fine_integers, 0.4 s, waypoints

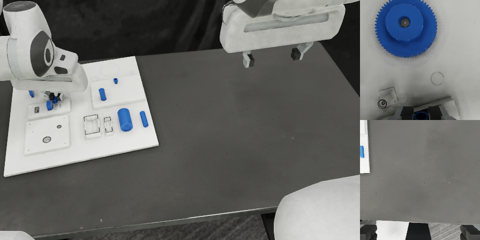R 334 -242 320, 1 -2 -100, 2 -100 2, 78. L 614 244 32, 1 0 -100, -21 -98 0, 13. Camera -122 5 700, 66 -11 -75, -17 -99 0
33361,-24227,32026,31222,355,201,7800,61372,24411,3172,-31225,3385,-88,1320

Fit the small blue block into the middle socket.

33364,-24226,32028,31222,355,202,7800,62656,23299,8248,-31243,3286,-55,898
